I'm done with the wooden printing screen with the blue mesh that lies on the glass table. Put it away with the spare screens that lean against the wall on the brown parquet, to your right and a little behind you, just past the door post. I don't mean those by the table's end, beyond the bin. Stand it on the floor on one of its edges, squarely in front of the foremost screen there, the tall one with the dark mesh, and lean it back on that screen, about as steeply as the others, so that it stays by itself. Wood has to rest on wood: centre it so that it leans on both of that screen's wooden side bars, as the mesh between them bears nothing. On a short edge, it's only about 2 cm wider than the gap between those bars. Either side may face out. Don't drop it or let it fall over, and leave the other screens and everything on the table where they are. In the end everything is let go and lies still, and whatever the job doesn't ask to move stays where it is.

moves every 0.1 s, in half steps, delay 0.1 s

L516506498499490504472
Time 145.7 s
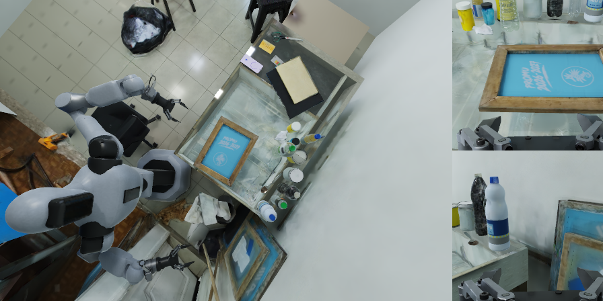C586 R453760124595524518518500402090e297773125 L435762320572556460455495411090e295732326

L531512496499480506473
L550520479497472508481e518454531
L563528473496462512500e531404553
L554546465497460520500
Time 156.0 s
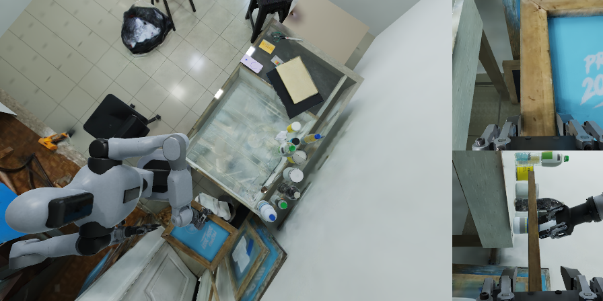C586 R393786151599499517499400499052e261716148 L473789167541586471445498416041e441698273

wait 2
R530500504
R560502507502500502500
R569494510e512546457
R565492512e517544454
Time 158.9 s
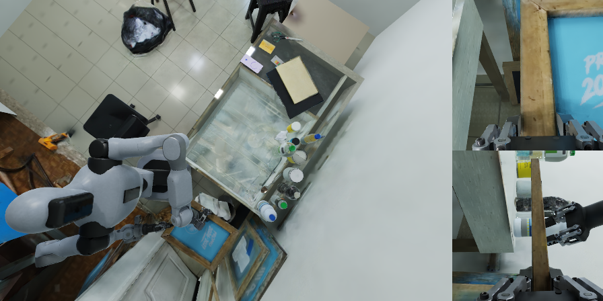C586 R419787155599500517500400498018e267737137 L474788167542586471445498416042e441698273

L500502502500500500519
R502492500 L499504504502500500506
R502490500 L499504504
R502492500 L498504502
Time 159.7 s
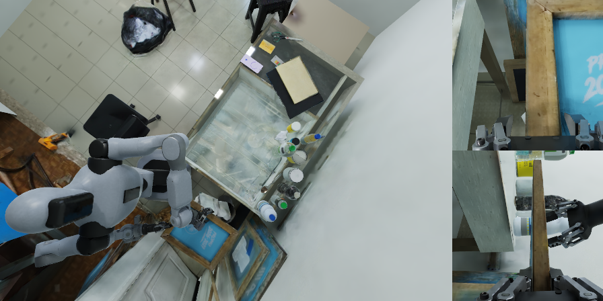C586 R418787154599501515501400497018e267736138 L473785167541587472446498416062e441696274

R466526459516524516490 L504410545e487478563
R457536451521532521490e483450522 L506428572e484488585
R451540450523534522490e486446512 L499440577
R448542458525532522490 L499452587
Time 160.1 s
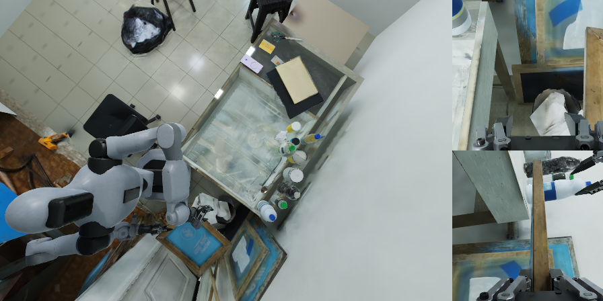C586 R411792144599511496510402484018e264728144 L473769178541586471446498416062e438690286

R447544462525532524490 L501458591
R448544468525534522490e493460509 L499466593
R449540476525534520490e497466493 L498470595
R451540491528530518490 L498476585e448478581
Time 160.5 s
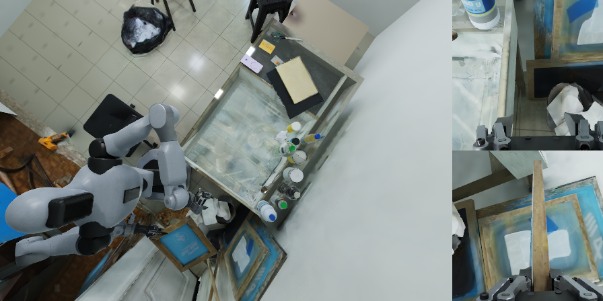C586 R400801135592529475518409462018e261720149 L474762197541586471445498416062e430687304

R451542493530532518490 L499480577e447474569
R450542497530534516490e498482502 L500490557
R449540501530534515490e502486486 L499496536
R450538513531530513490 L496500514
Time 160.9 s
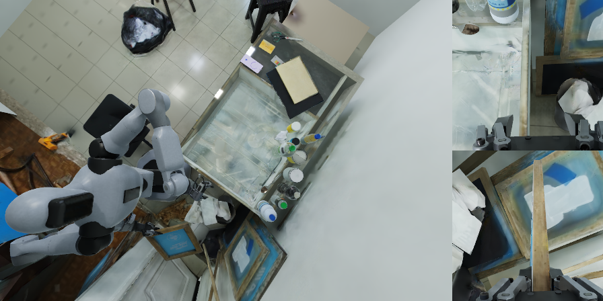C586 R390810132579546461516422440018e261716152 L474758210542586471446498416062e422684316

R443540516531532513490 L499498506e488472502
R433544518533532511490e499478506 Le488466496
R428544520533532509490e502476488
R420546525529532508490
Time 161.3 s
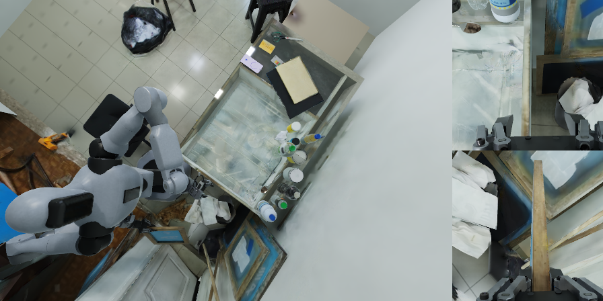C586 R377819134565561455503439421018e260712155 L474758212541586471445498416062e420681317

R411548529529534508490
R392550533529536510490e502460500 Le491472495
R380550535529538510490e505458480 Le489466492
R375546540525534510490 L501500504
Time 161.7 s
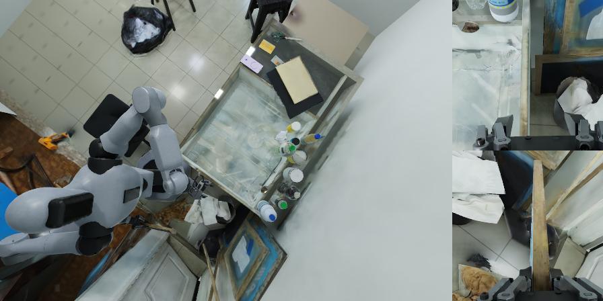C586 R358827138549574453482456412018e260706157 L473758211541586471445498416062e419679317

R367542541523536511490
R359538538518536513490e505462495
R361532538514534514490e505472477 Le489470492
R363530539514532514490 Le489466490
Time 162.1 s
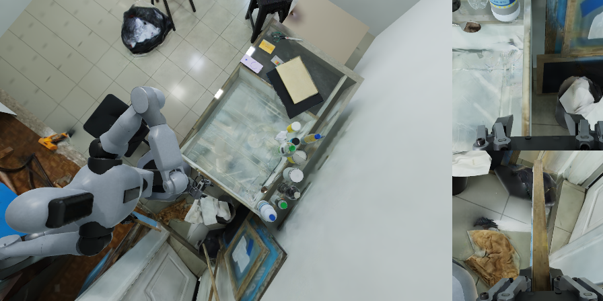C586 R332835144531582453460466415018e261697158 L473758211541586471445498416062e419677316

R359528538512534514490
R355526527508534513490e504484488
R355524521508534513490e503494468
R359528514506534511490 Le491472491
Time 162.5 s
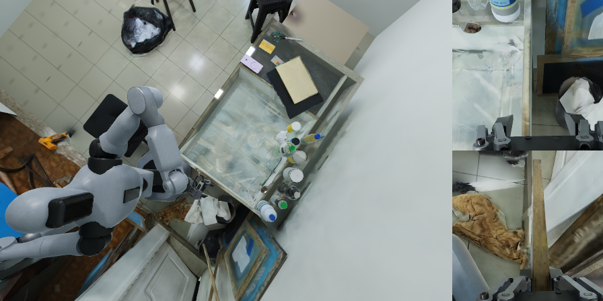C586 R305839149511587452441467426018e262694158 L474758212542586471445498416062e418674315

R359530510504536511490 Le489468490
R357538499503538510490e499518482 L504498503
R359542494501540508490e497532465
R374552480499540504490
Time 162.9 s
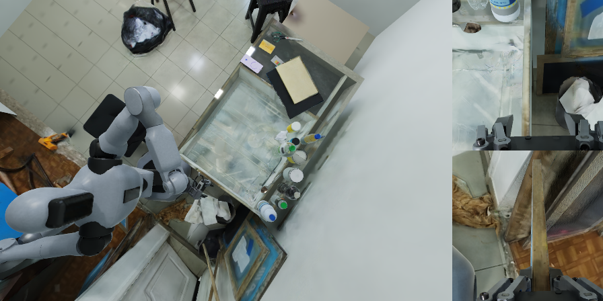C586 R277846149492588454423465446018e262696156 L474758212542586471445498416062e416671314

R377558468498542502490 Le491476491
R389562441492542499490e497550477 Le489472490
R400566427490542499490e498556473 L504496503
R421568408491538495490
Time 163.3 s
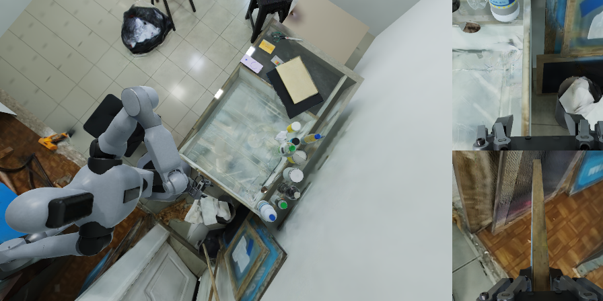C586 R255859142477587457410465476018e261705152 L473758211541586471445498416062e416668313

R430566397489538492490
R442554399491532495490
R449546406491526495490 Le489476490
R463530434492518497490e506532475 Le490474488
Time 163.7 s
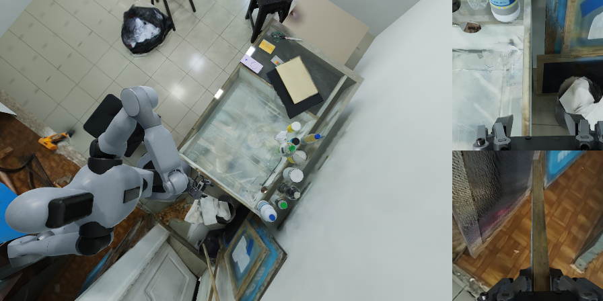C586 R244872124471586459405470503018e261715151 L473758211541586471445498416062e415667313

R470516453494510499490e507520469
R481506481
R484500496
R486496500
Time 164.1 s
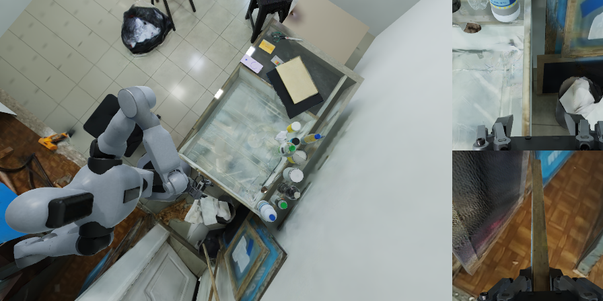C586 R241876116470586458405471511018e262720147 L474758212542586471445498416062e414665312

R488496498
R490496499
R494498499
hold
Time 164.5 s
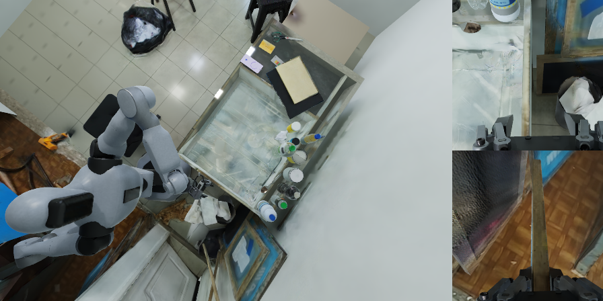C586 R240876116469586458405471511018e262720147 L474758211541586471445498416062e414665312

hold
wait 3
R492514475499508496490
R483528451495518493490
R483530437493518495490
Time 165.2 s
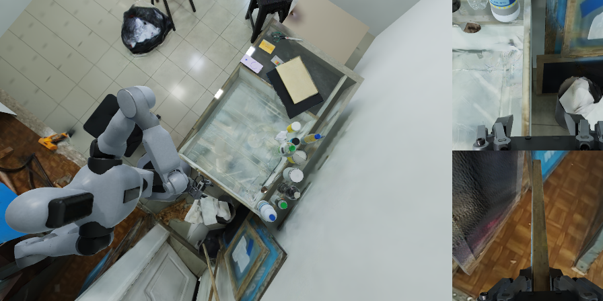C586 R239877114469586459405473515018e262721147 L474758211541586471445498416062e414665312

R485530435493518495490e509538481
R485532437493520493490e511538477
R489530436493516493490
R489528438493516493490
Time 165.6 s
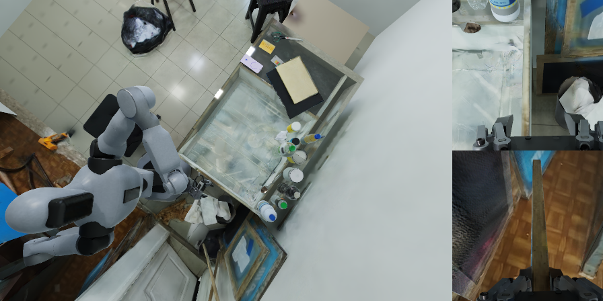C586 R235884102467586460407478529018e263728144 L474758211541586471445498416062e414665312

R487528435493518493490
R489524434493518493490
R492524430493518493490
R490526430493520493490
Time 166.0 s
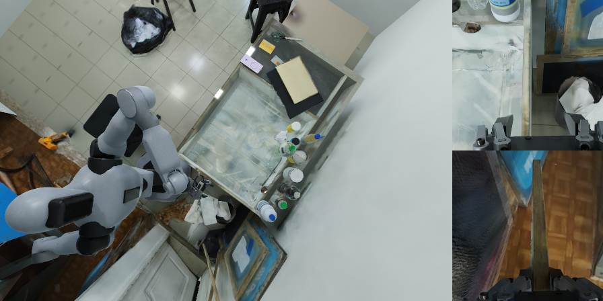C586 R233889090467586461411484542018e266736142 L474758211541586471445498416062e414665312

R491524434493516493490
R494522432491518491490
R490524432491520491490
R491522434493518493490
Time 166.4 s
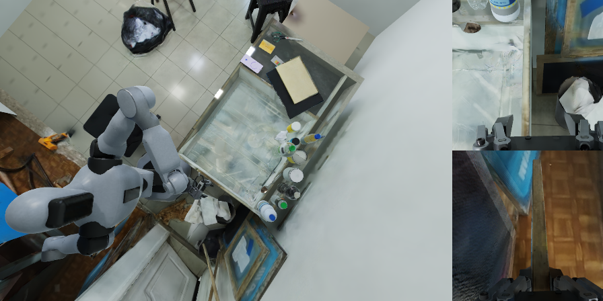C586 R231894078466586462416492554018e270745140 L474758211541586471445498416062e414665312

R517528456491508505490
R533532479490502513490
R549538495492498511490
R535528499497498506490
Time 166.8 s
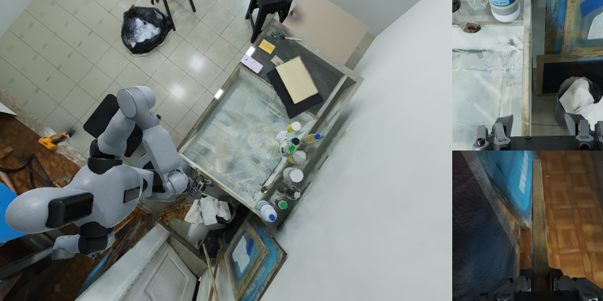C586 R233899070460582458420491559018e275754137 L474758211541586471445498416062e414665312

R522522501497500506490
R514520500495500507490
R520520499493498505490
R518520503495500505490
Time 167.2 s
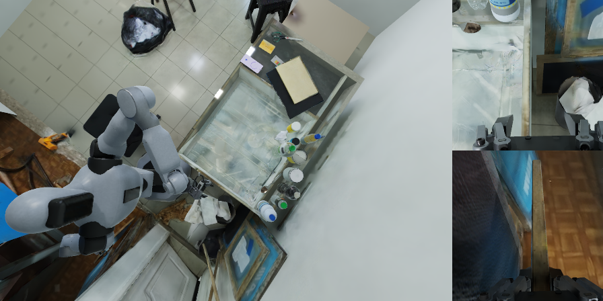C586 R238903069457578455420490559018e279760137 L474758211541586471445498416062e414665312

R510514503
R508512503495500503490
R506512503493498503490
R505516507495498503490
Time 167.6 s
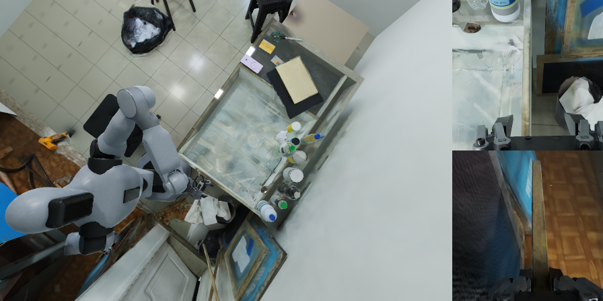C586 R239906070455575453420489559018e281764138 L474758211541586471445498416062e414665312

R505516507495500503490
R504508501
R504504501
hold
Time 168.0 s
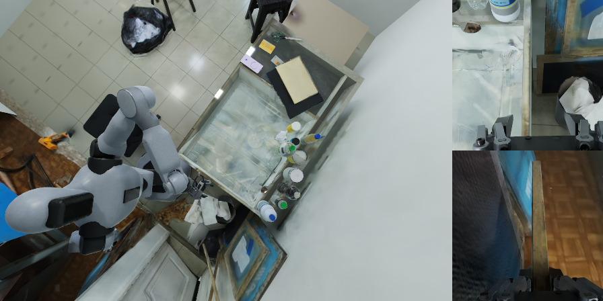C586 R240908071453573451420489559018e284767139 L474758211541586471445498416062e414665312

hold
hold
hold
R504506499498498502490
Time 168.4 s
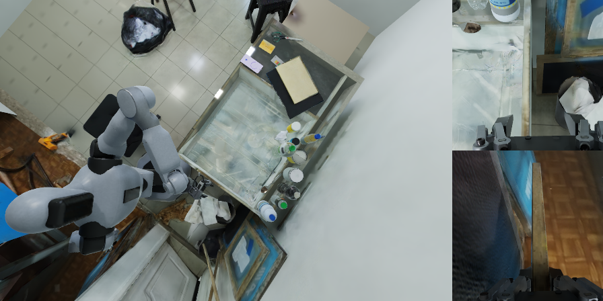C586 R240908071453573451420489559018e284767139 L474758211541586471445498416062e414665312

R504512499493498505490
R504512503493498503490
R503512507
R499512504500500502490
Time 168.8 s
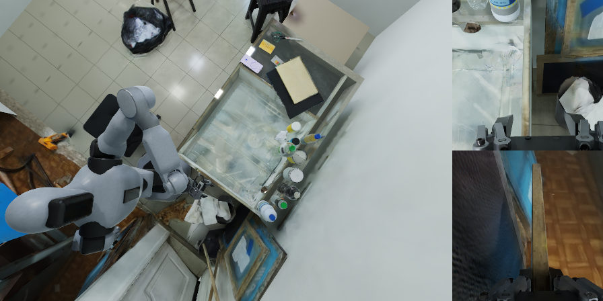C586 R240909070452570447420489558018e287771140 L474758211541586471445498416062e414665312

R501512504
R503510505
R503510507
R505512507
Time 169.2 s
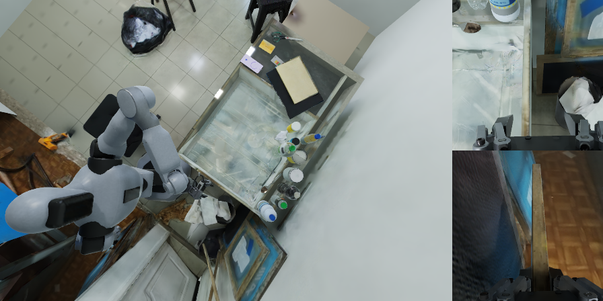C586 R239910070451569446420489559018e288772140 L474758211541586471445498416062e414665312

R500500500500500500490
R500500500
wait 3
R502502502500500500532
R502502502500500500532
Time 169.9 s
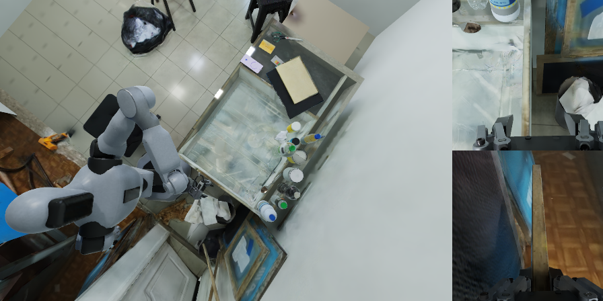C586 R239910069451568446420489559019e289773140 L474758211541586471445498416062e414665312

R502502500500500500527
R504502501500500500509
hold
hold
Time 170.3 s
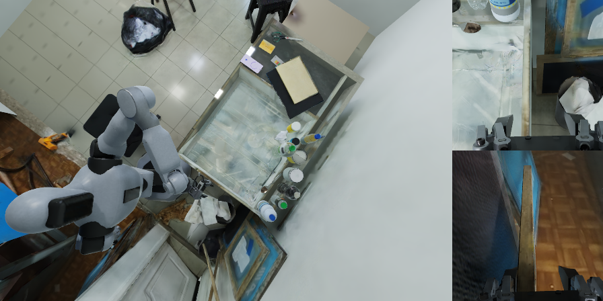C586 R239910069451568446420489559048e289773140 L474758211541586471445498416062e414665312

hold
hold
R507502497499492496500
R513502494497486492500
R510498497497480490500
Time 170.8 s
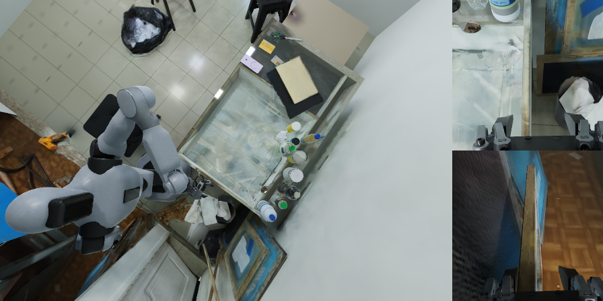C586 R241910068455569443417492555048e289773141 L474758211541586471445498416062e414665312

R513494496496478487500
R514490500496478489500
R518486503496480489500
R517482509497486493500
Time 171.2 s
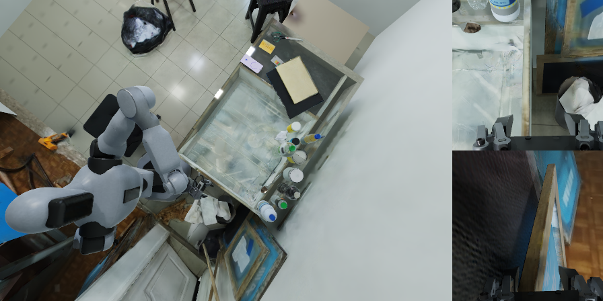C586 R246909067471570435409501541048e286771143 L474758211541586471445498416062e414665312

R516480512499492496500
R523476520
R523470524
R522456542
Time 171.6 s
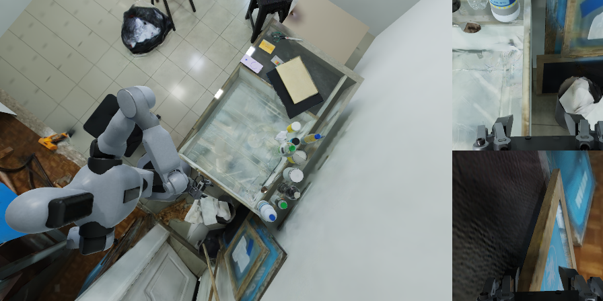C586 R250905069476570433407504537048e280765145 L474758211541586471445498416062e414665312

R522446554
R506444568501490494500
R496446568499478490500
R472446571499478492523
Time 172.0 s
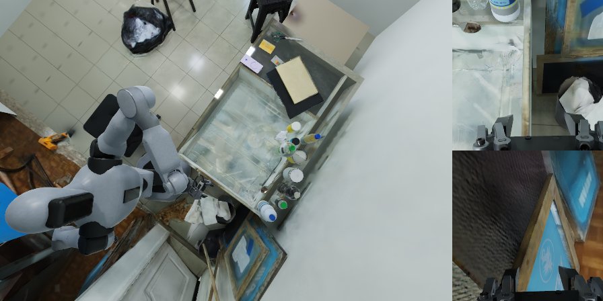C586 R254895080483571431405507531048e271752151 L474758211541586471445498416062e414665312

R466446570501482492523
R468446566501484492516
R466446568499486494500
R468448568499486494500
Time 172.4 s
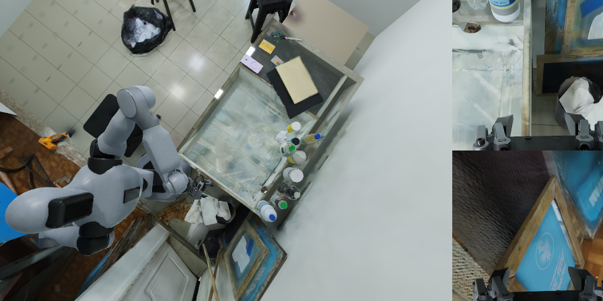C586 R249884093497571430403514518070e265741159 L474758211541586471445498416062e414665312

R466448568501488496500e487458520
R460448565501488496500e488458516
R466450568501488496500
R472470542
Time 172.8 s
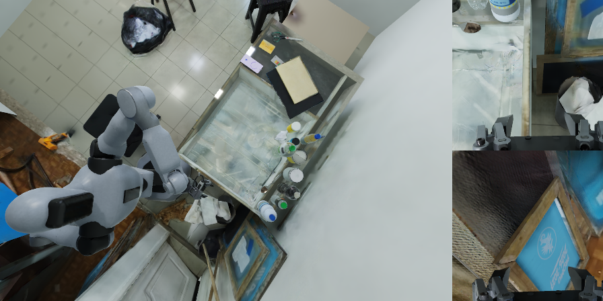C586 R244873107508570429402519508070e263734164 L474758211541586471445498416062e414665312

R484490514
R501498496
R501498496
R501498496
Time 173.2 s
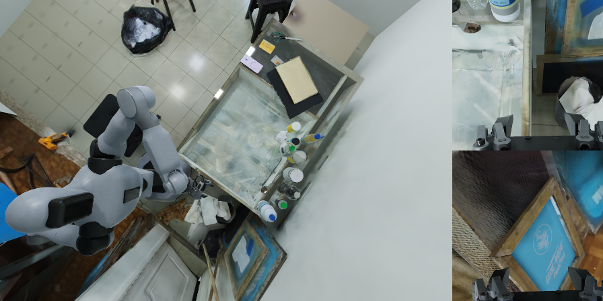C586 R241871111508571430402518507070e262731167 L474758211541586471445498416062e414665312

R501498496
R501498496
hold
hold
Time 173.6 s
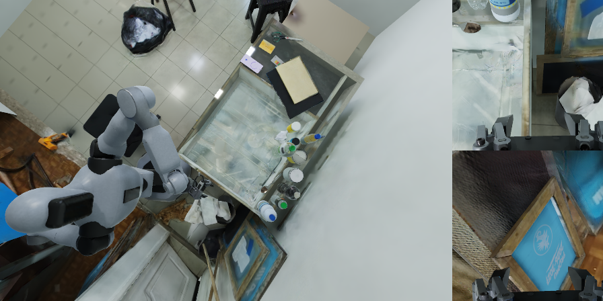C586 R241871111508571430402518507070e262731167 L474758211541586471445498416062e414665312

hold
hold
hold
hold
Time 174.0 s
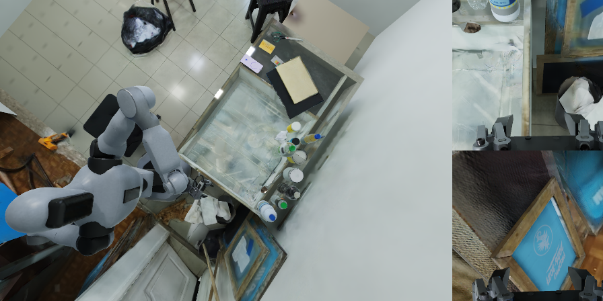C586 R241871111508571430402518507070e262731167 L474758211541586471445498416062e414665312

hold
hold
hold
hold
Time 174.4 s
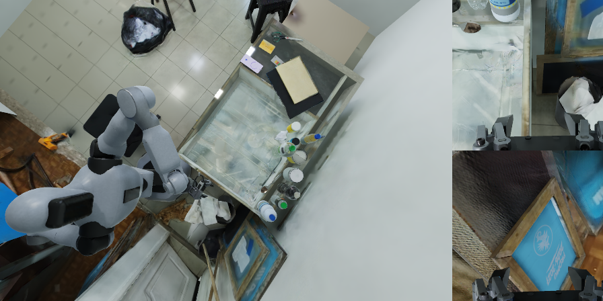C586 R241871111508571430402518507070e262731167 L474758211541586471445498416062e414665312

done
